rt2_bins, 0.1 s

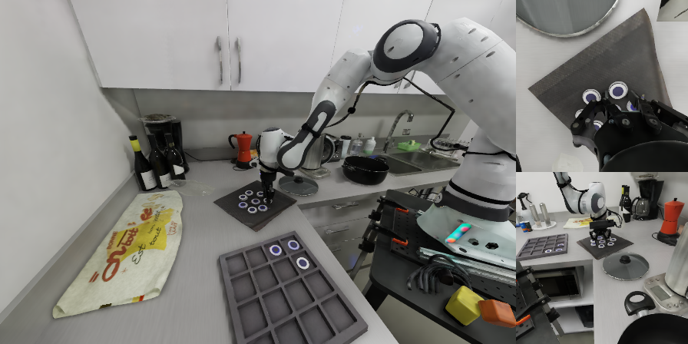R 617 91 18, 0 0 -100, -76 65 0, 50. Camera 299 654 498, 49 -74 -46, -83 -56 2

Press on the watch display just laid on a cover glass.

0 128 128 131 128 128 128 111
